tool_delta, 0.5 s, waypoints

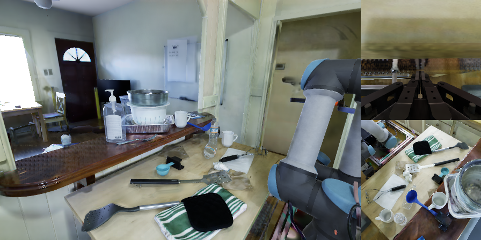R 549 631 803, -34 89 30, 66 0 75, 1. Camera 525, 0 28 96, 100 -2 0

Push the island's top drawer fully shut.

R517500514500519500499
